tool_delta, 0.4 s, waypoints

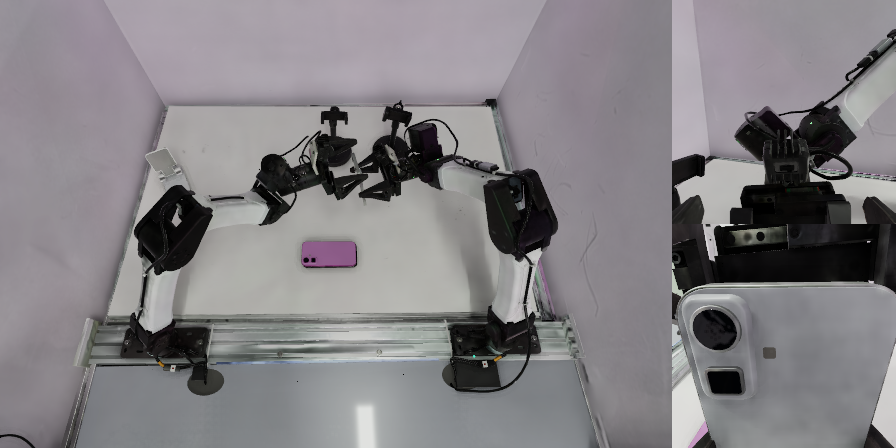R 51 774 504, -96 13 -23, -23 4 97, 71. L 40 685 509, 95 -22 21, 23 3 -97, 95. Camera 948, -1 89 45, 100 1 0

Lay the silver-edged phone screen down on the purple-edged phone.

R502504496499501499459 L473499478500493496501
